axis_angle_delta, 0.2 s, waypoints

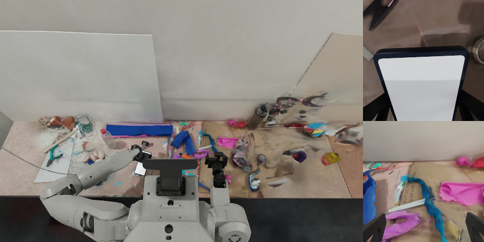R 452 -246 151, 94 -1 -35, -1 -100 -1, 89. L 435 220 77, 15 -9 -98, -29 -96 4, 75. Camera -93 -32 1436, 52 0 -85, 2 -100 1

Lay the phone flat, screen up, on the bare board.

left position: -1.3 3.1 -4.4; rotation: 0.41 0.91 -0.04 13.9; gripper: 3.5
